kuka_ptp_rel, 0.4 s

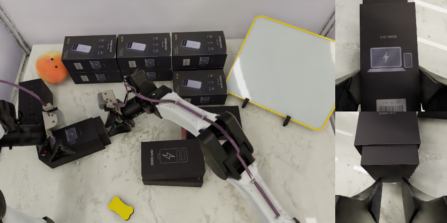R joints 42 150 123 -22 -61 -44, 342 198 50, -36 87 -35, 92 38 -2, 29. L joints 24 96 58 -56 53 94, 291 309 80, 29 -75 -59, -93 -37 1, 75. Camera -14 -11 850, 46 2 -89, 1 -100 -2

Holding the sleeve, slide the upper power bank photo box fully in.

R: PTP_REL {A1 0.70, A2 0.39, A3 0.62, A4 0.39, A5 0.08, A6 0.46}
R: GRIP(28.2)
L: PTP_REL {A1 0.02, A2 0.13, A3 0.23, A4 -0.16, A5 -0.04, A6 0.04}
L: GRIP(73.2)
